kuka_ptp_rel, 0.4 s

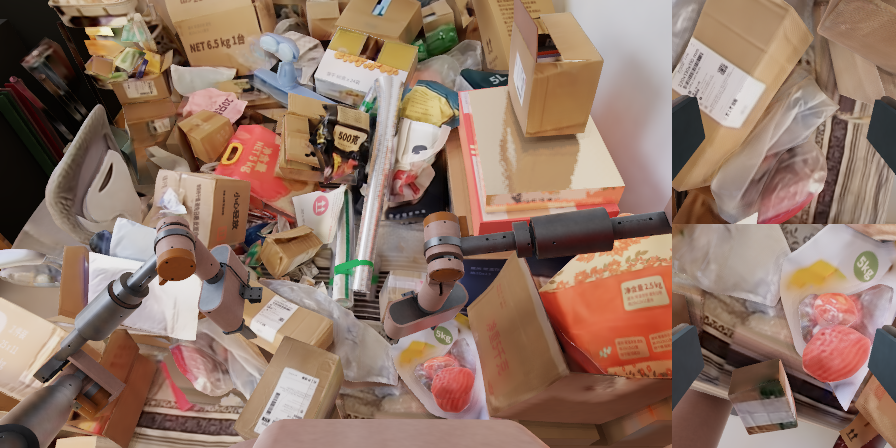R joints 13 86 -20 -92 92 69 67, 404 -112 300, 17 3 -98, 34 -94 4, 78. L joints -131 -71 135 -117 -57 111 18, 432 227 309, 1 -26 -97, -100 -6 1, 78. Camera 8 24 1074, 67 3 -74, 1 -100 -2

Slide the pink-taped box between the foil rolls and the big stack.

R: PTP_REL {A1 0.10, A2 -0.17, A3 -0.28, A4 0.96, A5 0.34, A6 0.42, A7 0.74}
L: PTP_REL {A1 -0.41, A2 -0.36, A3 -0.08, A4 0.39, A5 0.67, A6 0.06, A7 -0.91}
